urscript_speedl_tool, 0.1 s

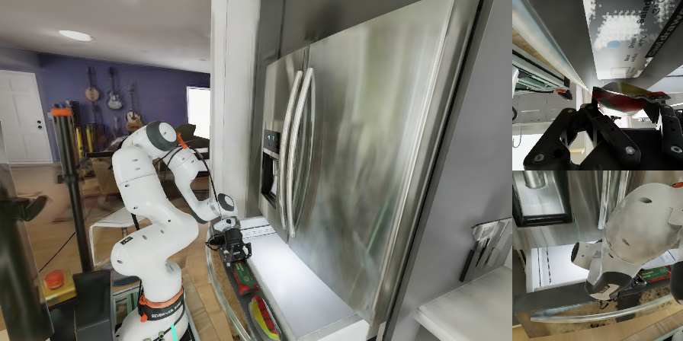R -25 611 729, 30 58 -76, 95 -7 32, 61. Camera 594, 2 25 97, 100 -7 0

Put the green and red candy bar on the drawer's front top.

speedl(in_tool([0.000, 0.000, 0.000, -0.02, 0.01, 0.01]), a=5)
rq_move(196)
